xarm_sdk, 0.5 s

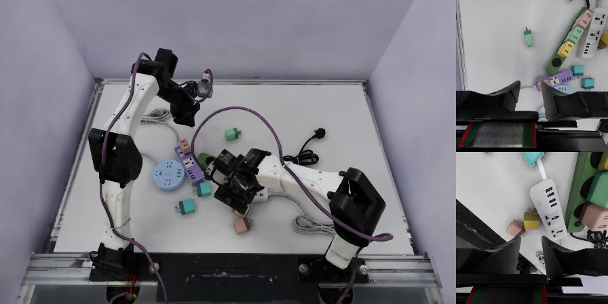R 182 -44 75, 10 18 -98, 88 -47 0, 47. L 449 122 159, 8 -62 -78, -99 -13 0, 52. Camera -162 -4 934, 52 1 -85, 1 -100 -1
right.set_servo_cartesian([181.9, -43.8, 75.1, 179.9, -11.6, 61.7])
right.set_gripper_position(464)
left.set_servo_cartesian([448.7, 122.1, 159.4, 179.9, -38.4, -82.5])
left.set_gripper_position(513)

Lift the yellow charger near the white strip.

right.set_servo_cartesian([182.2, -42.2, 51.2, 179.8, -11.5, 61.6])
right.set_gripper_position(460)
left.set_gripper_position(521)
